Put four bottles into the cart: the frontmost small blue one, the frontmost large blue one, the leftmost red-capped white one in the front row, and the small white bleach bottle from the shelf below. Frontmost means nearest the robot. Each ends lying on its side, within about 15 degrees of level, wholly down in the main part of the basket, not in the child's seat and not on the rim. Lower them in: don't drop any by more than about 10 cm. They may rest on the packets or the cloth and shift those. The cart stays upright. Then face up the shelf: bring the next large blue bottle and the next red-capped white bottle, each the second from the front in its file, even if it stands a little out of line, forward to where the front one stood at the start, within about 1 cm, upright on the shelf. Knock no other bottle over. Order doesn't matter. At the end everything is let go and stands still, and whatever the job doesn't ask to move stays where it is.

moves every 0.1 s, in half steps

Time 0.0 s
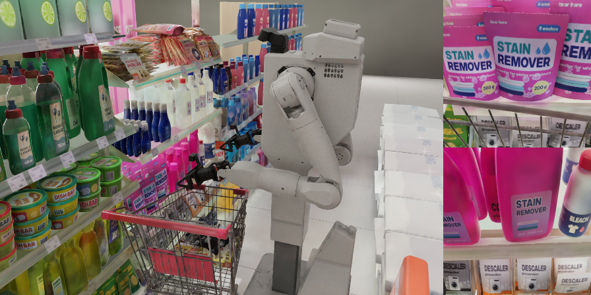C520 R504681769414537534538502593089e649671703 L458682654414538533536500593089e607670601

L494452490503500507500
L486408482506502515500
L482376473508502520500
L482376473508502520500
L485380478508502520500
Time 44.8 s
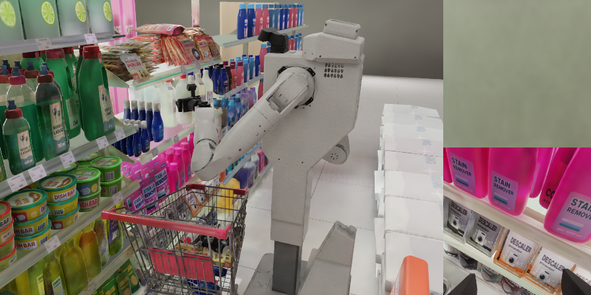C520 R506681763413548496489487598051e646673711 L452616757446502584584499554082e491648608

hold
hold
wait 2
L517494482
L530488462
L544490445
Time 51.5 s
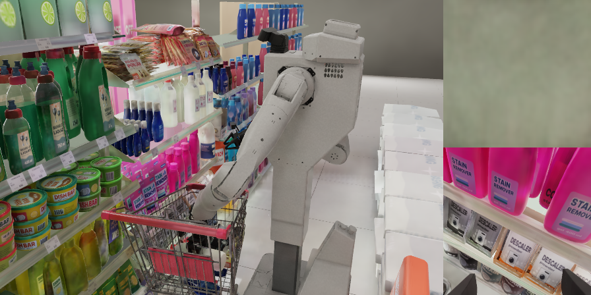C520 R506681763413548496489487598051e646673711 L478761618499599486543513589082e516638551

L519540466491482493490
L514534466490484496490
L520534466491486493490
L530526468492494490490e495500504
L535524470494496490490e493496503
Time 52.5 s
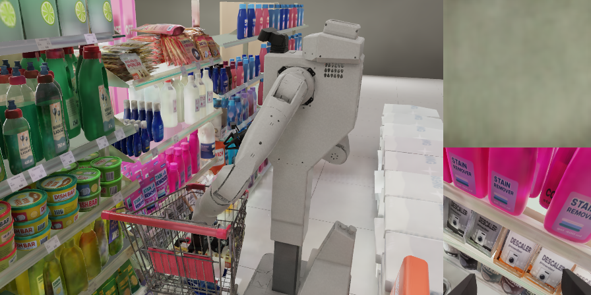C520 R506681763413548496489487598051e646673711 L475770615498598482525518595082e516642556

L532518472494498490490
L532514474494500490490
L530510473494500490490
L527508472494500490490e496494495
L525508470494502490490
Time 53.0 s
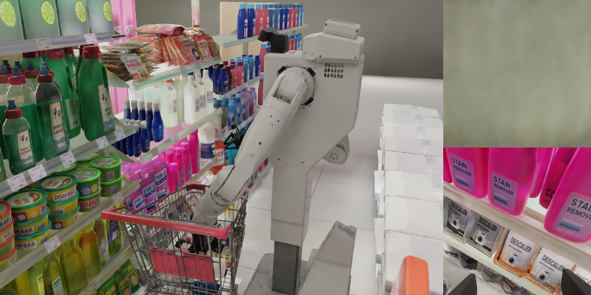C520 R506681763413548496489487598051e646673711 L477771615499598481524518595082e516643556

L523508471494502490490
L513504475495500493490
L508502482
L509502490
L507504497
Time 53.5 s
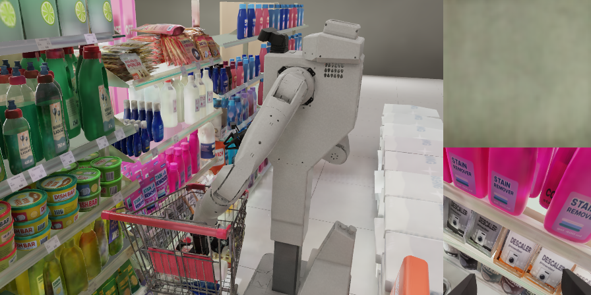C520 R506681763413548496489487598051e646673711 L479772612502598479525520595082e516642556

L505502502
hold
hold
hold
hold
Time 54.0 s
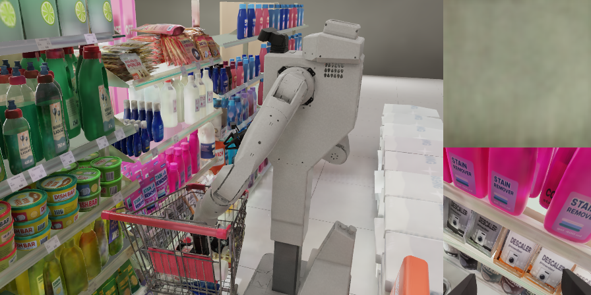C520 R506681763413548496489487598051e646673711 L479772612503598479525520595082e516642556

hold
hold
hold
hold
L502500499500500500514
L500500500500500500508
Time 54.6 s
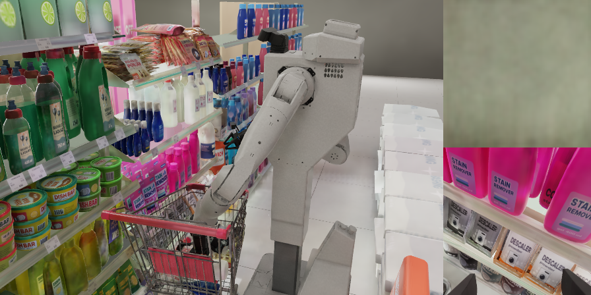C520 R506681763413548496489487598051e646673711 L479772612503598479525520595085e516642556

L500500500500500500508
hold
L510506494
L512508493
L508506494
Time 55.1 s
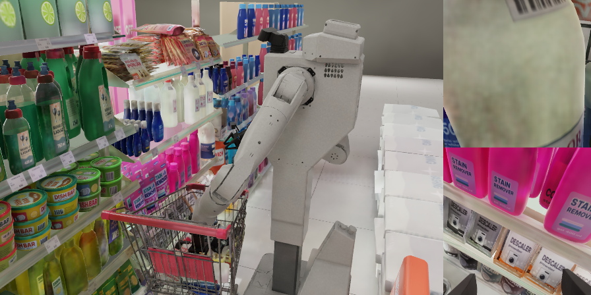C520 R506681763413548496489487598051e646673711 L477770613502598480525519595089e515641555

L505458507
L503410518501500502500
L494380528511506511500
L483378527517510521500
L481390517521514526500
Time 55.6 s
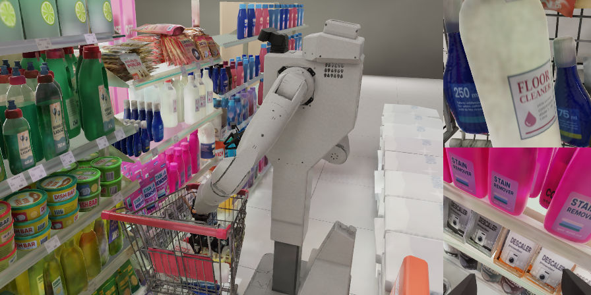C520 R506681763413548496489487598051e646673711 L478749619493599487528515595089e516630546

L490404513524516527500
L493414514523516529500
L496418512522514528500
L500420515523516525500
L496420517524516527500
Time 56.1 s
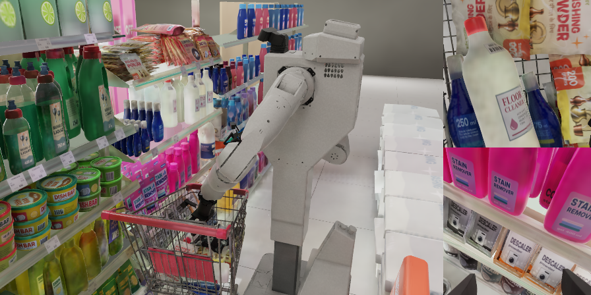C520 R506681763413548496489487598051e646673711 L475727624468594511539502592089e519614534

L492416518522514528500
L495416524522514528500
L496410536524516527500
L495408541524516527500
L495406550524516527500
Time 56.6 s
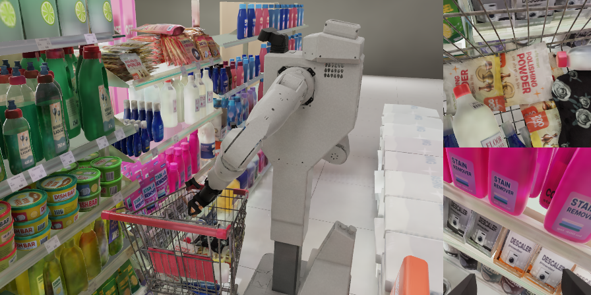C520 R506681763413548496489487598051e646673711 L472706633450579535552495586089e521601528

L491402558525516529500
L492402570524516527500
L492404575523514523500
L490408582522514521500
L487404590520514522500
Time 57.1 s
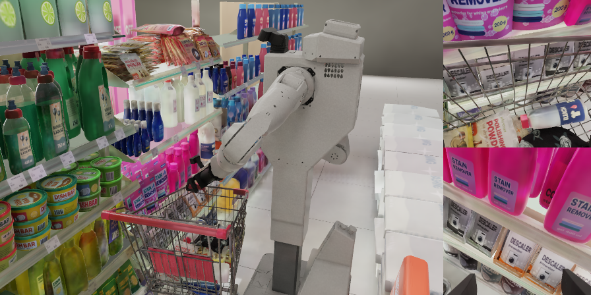C520 R506681763413548496489487598051e646673711 L470683649440559555563493577089e521598527

L489408593519512520500
L494410600521512519500e489552520
L493412598520512518500e488560524
L497416598518512518500e486566529
L508426598517512515500
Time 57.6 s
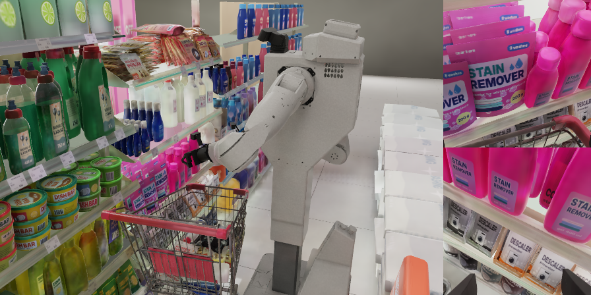C520 R506681763413548496489487598051e646673711 L467660672438538568572493569089e517608532

L503424596517512515500
L490410597518510518500
L486402599520510522500
L493408598518512518500
L492412596518512518500
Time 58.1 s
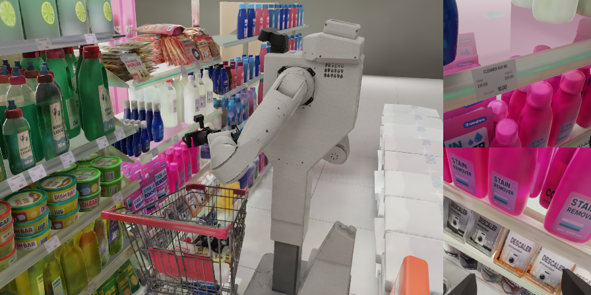C520 R506681763413548496489487598051e646673711 L466641694440519578579495562089e511623544

L485414599518510518500e467574578
L477420602518510517500e466576590
L481440595513508510500
L480456584509506507500
L476464573508506508500
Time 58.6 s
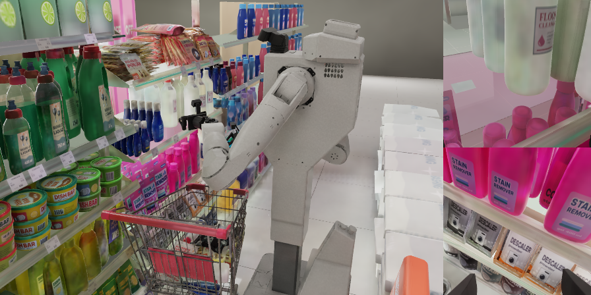C520 R506681763413548496489487598051e646673711 L460625715444504583583498556089e503637563

L472472570507504506500
L466482570
L466484575503502503500
L469486571e481532579
L465490568e484530576
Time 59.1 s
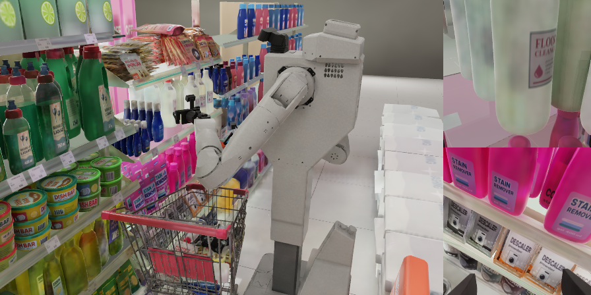C520 R506681763413548496489487598051e646673711 L451622731445501583583499555089e497643579

L466494566
L470498558
L478494546
L481494538
L485498532
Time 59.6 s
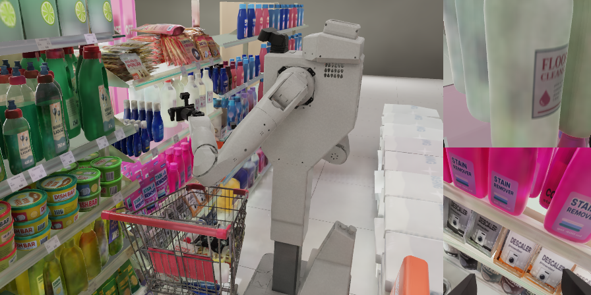C520 R506681763413548496489487598051e646673711 L444622741444500583583499556089e494646591

L488498529
L493496525
L493498520
L494500518
L494500518
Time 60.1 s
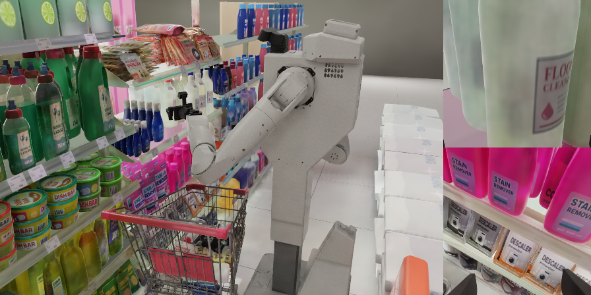C520 R506681763413548496489487598051e646673711 L441622745444500583583499556089e492646596

L494498518
L496496517e502508521
L499496513e504508516
L504498509
L502502506
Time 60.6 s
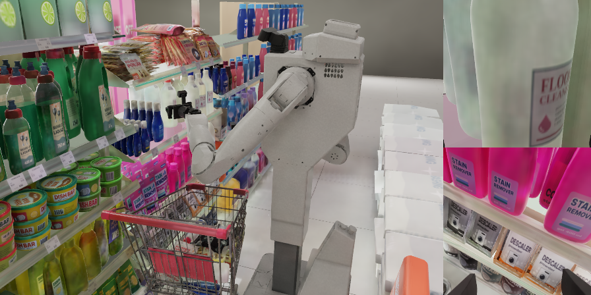C520 R506681763413548496489487598051e646673711 L441621748445500584584499555089e492647599

L501504502
hold
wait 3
L488500529
L475500549
L472496557
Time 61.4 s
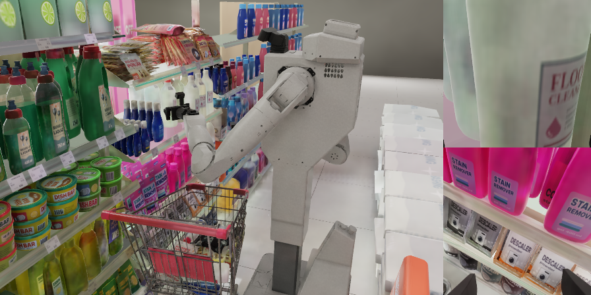C520 R506681763413548496489487598051e646673711 L437624753444502583583499556089e491648603

L484484545
L486488534
L485496528
L484500524
L489496520
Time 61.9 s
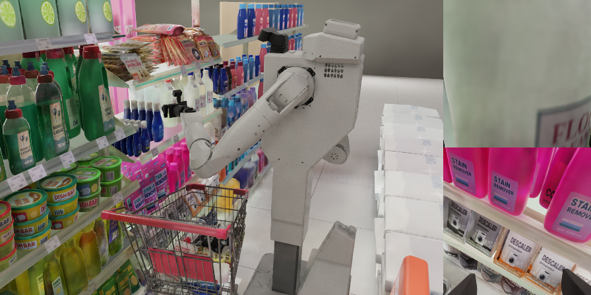C520 R506681763413548496489487598051e646673711 L434623760445501583583499555089e489647611

L492492518
L493492516
L493494514
L491496515
L492496512e502504516
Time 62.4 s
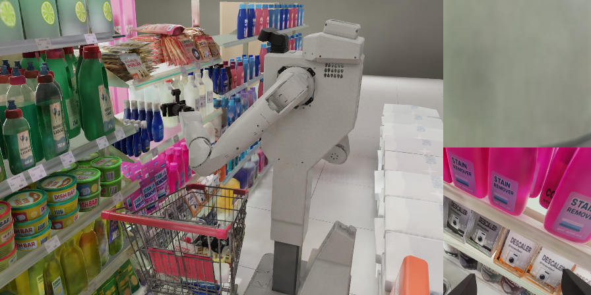C520 R506681763413548496489487598051e646673711 L432623764445501583583499555089e489646615

L497496508e505504511
L502496504
hold
hold
hold
L497500499500500500460
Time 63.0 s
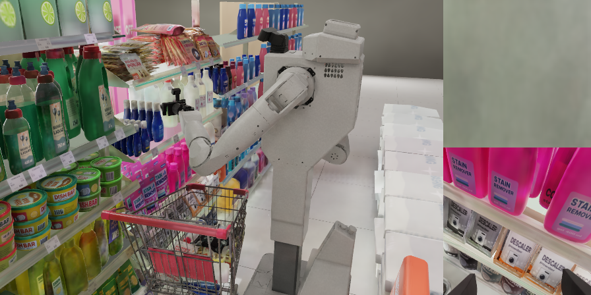C520 R506681763413548496489487598051e646673711 L432622765445500584584499555086e489647617

L498500501500500500460
L501500502500502500460
L501500502500502500460
L500500500500500500460
L503482497
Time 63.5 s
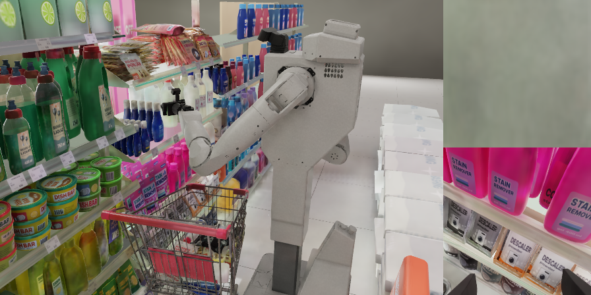C520 R506681763413548496489487598051e646673711 L431622765445500584584499555082e489647616

L505466491
L524470479
L542474470
L552476468
L556478473
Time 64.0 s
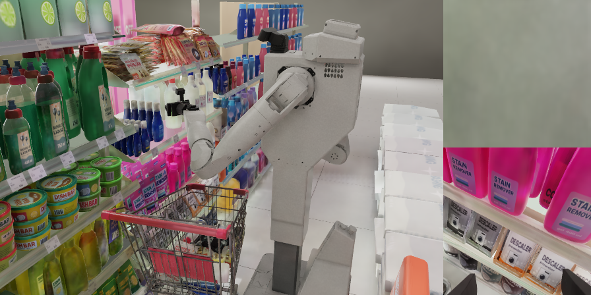C520 R506681763413548496489487598051e646673711 L439622759444504583583500556082e491648611

L557478481e524522484
L558478489505502502490e524522490
L542478496505502502490
L535478501505502502490
L532480500505502502490
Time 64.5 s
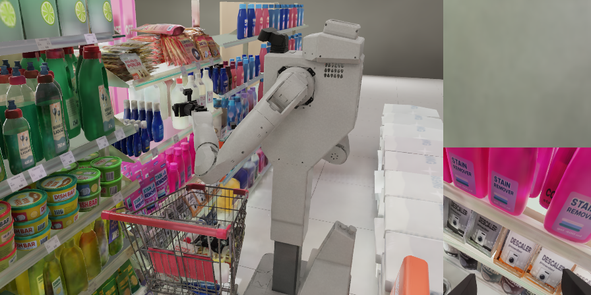C520 R506681763413548496489487598051e646673711 L448622756444504583583500556082e494652608

L532480500505502502490
L527480502505502502490
L514486503505502502490
L505492502505500502490
L505498502505500502490
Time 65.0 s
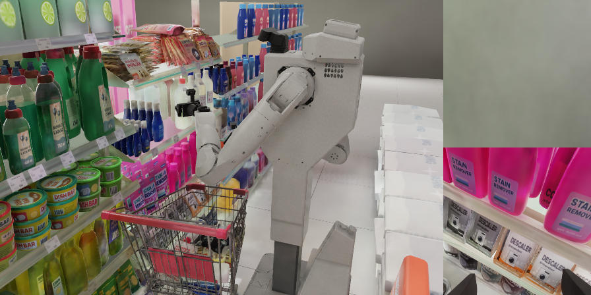C520 R506681763413548496489487598051e646673711 L451622756445503583583500555082e496653608

L505502502
L503506503
L503508503
L503502503
L503498503
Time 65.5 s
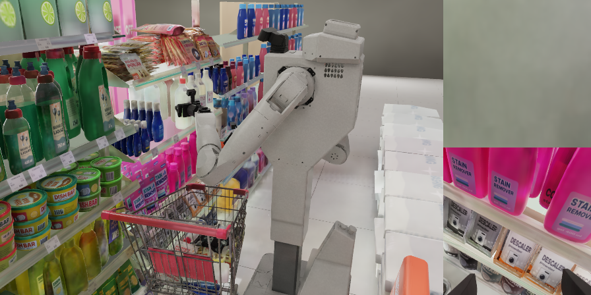C520 R506681763413548496489487598051e646673711 L451622756444501583583500556082e496653608

L503498503
L503498503
L503496503
L503498503
L503498503
hold
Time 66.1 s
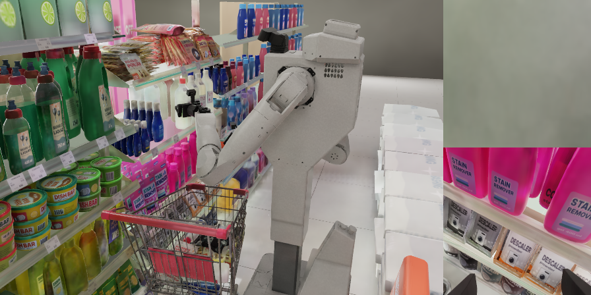C520 R506681763413548496489487598051e646673711 L451622756444501583583500556082e496653608

L503498501500502500514
L501500502500502500509
L500500500500500500508
L499504498
L497502497
